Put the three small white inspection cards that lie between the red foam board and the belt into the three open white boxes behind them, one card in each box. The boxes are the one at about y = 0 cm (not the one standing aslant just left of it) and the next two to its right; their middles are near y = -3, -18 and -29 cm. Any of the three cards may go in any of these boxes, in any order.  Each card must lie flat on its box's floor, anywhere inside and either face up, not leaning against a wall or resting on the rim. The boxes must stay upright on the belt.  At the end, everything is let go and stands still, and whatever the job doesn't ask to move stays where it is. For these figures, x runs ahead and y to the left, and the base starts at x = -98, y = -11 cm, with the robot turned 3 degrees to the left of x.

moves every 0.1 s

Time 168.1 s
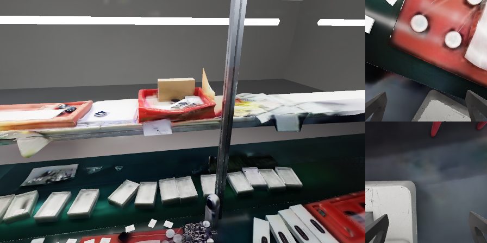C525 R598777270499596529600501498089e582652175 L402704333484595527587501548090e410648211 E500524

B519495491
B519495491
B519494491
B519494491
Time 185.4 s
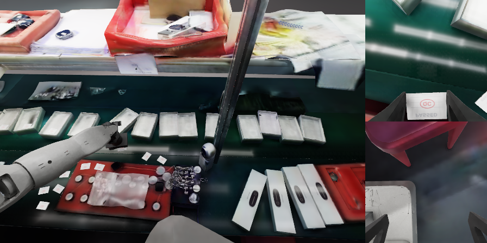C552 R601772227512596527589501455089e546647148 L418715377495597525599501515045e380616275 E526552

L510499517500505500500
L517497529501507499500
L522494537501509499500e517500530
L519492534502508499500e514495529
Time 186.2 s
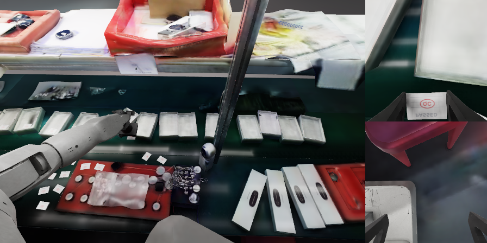C552 R601772227512596527589501455089e546647148 L429716397500597525600502493045e393618292 E526552

L523495535501509499500e522492533
L517495530501508499500e518491528
L513491534502506500500e520492527
L514489534502505500500
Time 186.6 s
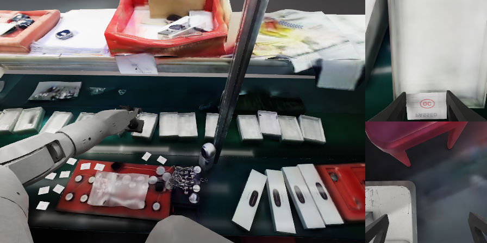C552 R601772227512596527589501455089e546647148 L436717405503597524598502482045e400617301 E526552

L514496529
L513505521
L510512510
L506516502e512499509
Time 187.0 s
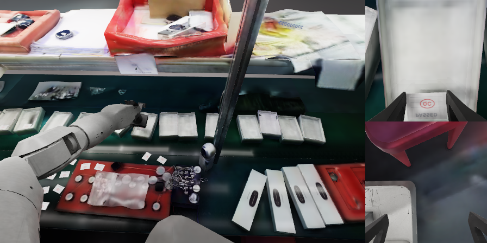C552 R601772227512596527589501455089e546647148 L440719412504597525598501480045e408618307 E526552

L502511501e506495507
L498504503
L499494508502499499514
L499496504501499499513
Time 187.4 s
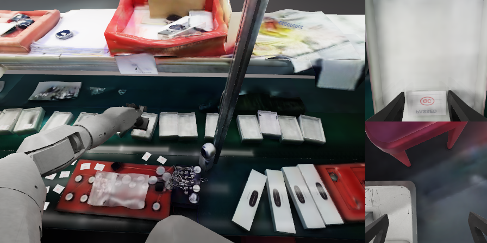C552 R601772227512596527589501455089e546647148 L440723412504597525598501480053e409617308 E526552

L498497502500500500509
L499498502
L499498501
L499497501
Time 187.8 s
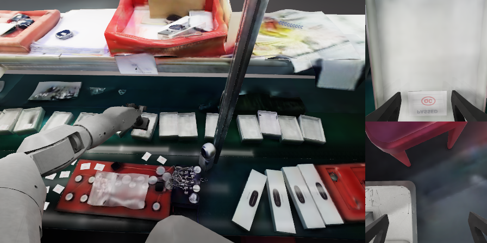C552 R601772227512596527589501455089e546647148 L440723412504597525598501481057e409617308 E526552

L499491500
L499486500
L499477501
L496471501
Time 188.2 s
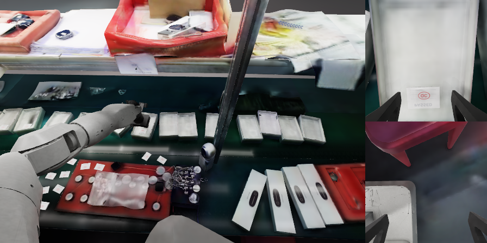C552 R601772227512596527589501455089e546647148 L441716413504597525598501480057e407615308 E526552

L495482499e484485501
L495493498e491489502
L495499499
L500497501
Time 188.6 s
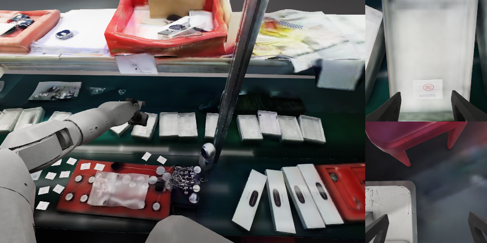C552 R601772227512596527589501455089e546647148 L440713412504597524598501480057e402612308 E526552

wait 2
L503499490500502500500
L506500479500505500500
L507502467500508499500
L504503463500508500500
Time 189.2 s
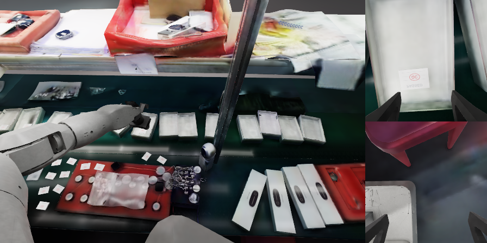C552 R601772227512596527589501455089e546647148 L444713405507596526596500473057e397610305 E526552

L500503465499507501500
L503503465499507501500e479483493
L506502464500508500500e479481494
L505499471500507500500
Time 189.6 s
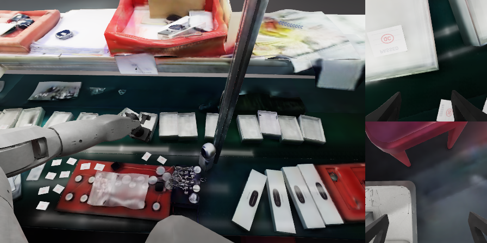C552 R602772227512596527589501455089e546647148 L447716389509597523593500463057e389606301 E526552

L504500477501507500500
L505506475501508500500
L505508475500507500500
L503513472498505501500
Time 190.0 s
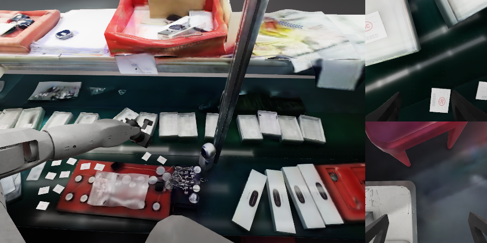C552 R602772227512596527589501455089e546647148 L449717382511596524589501455057e386604299 E526552

L502510480499504500500
L503507485500504500500
L501505489500503500500
L501503491500502500500
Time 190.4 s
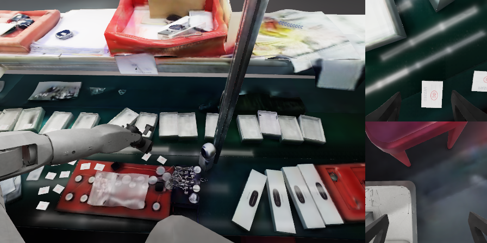C552 R602772227512596527589501455089e546647148 L450720377513596523587500451057e385604298 E526552

L500501494
L499502493e499494503
L499503493e499494503
L500502494499501501500
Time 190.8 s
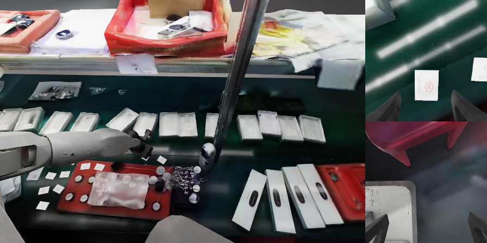C552 R602772227512596527589501455089e546647148 L450724371512597521586500449057e385604298 E526552

L503498499
L503498499
L501499497
hold
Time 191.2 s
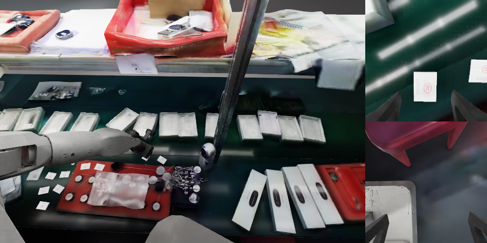C552 R602772227512596527589501455089e546647148 L450723372512597522586500449057e385604298 E526552

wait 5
L499502500
L499505501
L500506500500501499500
L500507500
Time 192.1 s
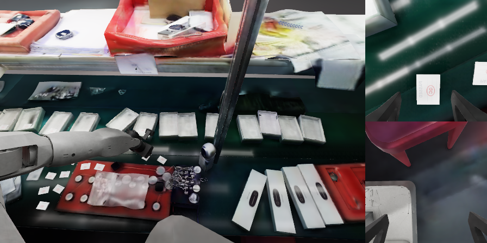C552 R602772227512596527589501455089e546647148 L450724373513597522586501449057e385604298 E526552

L501507499
L501508499
L501508499
L501508499
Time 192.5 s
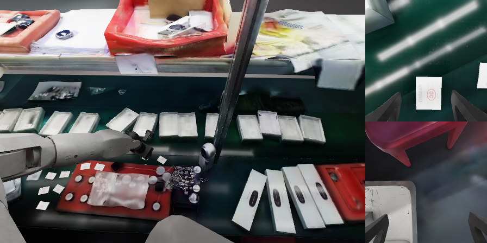C552 R602772227512596527589501455089e546647148 L449727373513597522586500449057e386606298 E526552

L501507499
L502507499
L502508499
L502507499
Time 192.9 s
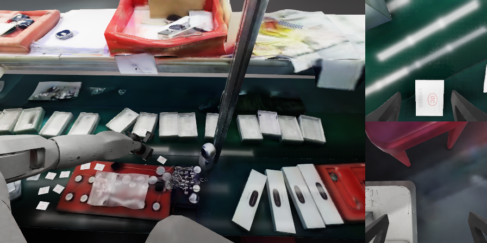C552 R602772227512596527589501455089e546647148 L449731373513597522586500449057e388608298 E526552

L502505498
L501504499
L501504499
L501505499
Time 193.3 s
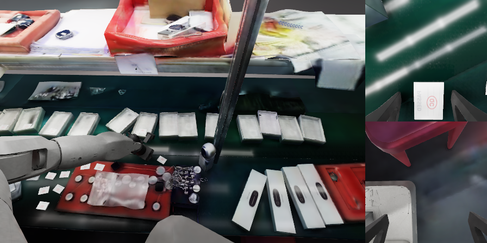C552 R602772227512596527589501455089e546647148 L450732373513597522586500449057e388609298 E526552

L500500500
L500500500
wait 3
L500501500
L500501500500500500495
L500501500500500500495
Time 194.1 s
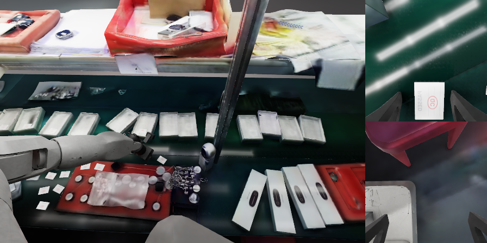C552 R602772227512596527589501455089e546647148 L449732373513597522586500449054e389609298 E526552

L500501500500500500492
L502501499500500500492
L503501498500500499492
L503501497500500499492
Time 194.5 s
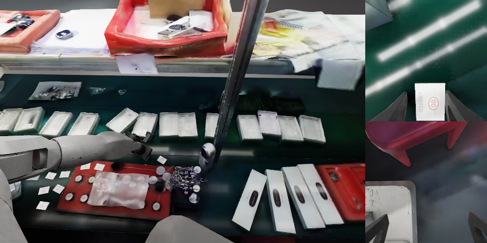C552 R602772227512596527589501455089e546647148 L449732374512597523586501449042e389609298 E526552

L503501498499500499492
L503500498499500499492
L504500498499501499492
L504500497500500499492
